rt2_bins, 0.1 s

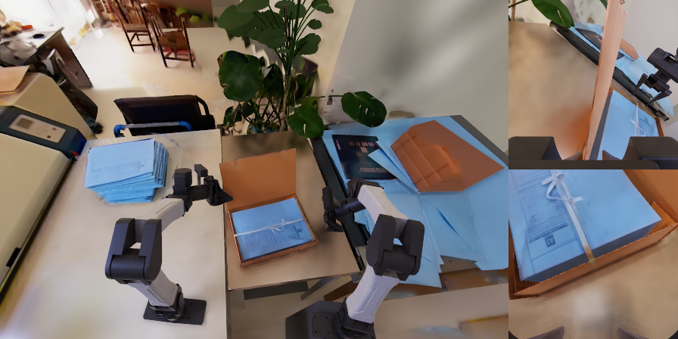R 345 -261 40, -3 58 -81, 99 -7 -8, 65. L 380 150 117, 45 -84 -29, -67 -54 51, 25. Camera -52 23 865, 62 4 -79, 8 -100 2

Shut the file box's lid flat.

0 126 127 128 127 124 136 0 124 127 130 135 117 122 169
